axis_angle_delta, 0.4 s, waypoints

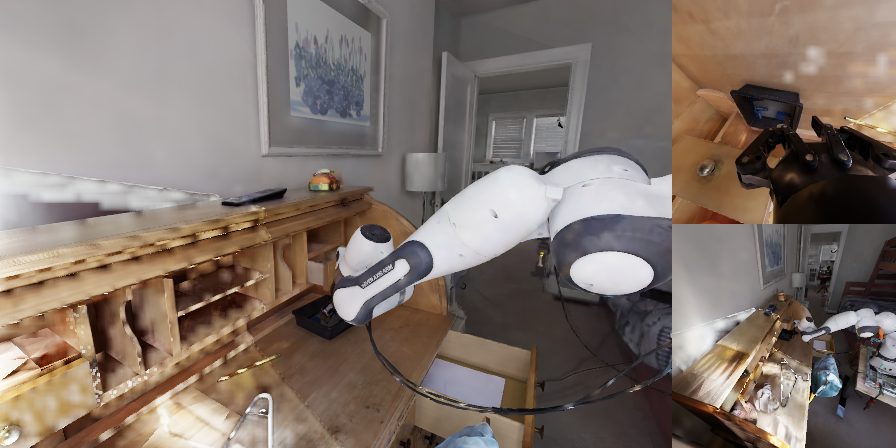R 829 146 98, 58 -11 -81, -18 95 -25, 45. Camera 167 679 543, 75 -63 -21, -64 -76 -1

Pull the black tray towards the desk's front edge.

position: 4.7 0.2 -5.7; rotation: -0.11 -0.81 -0.57 1.7
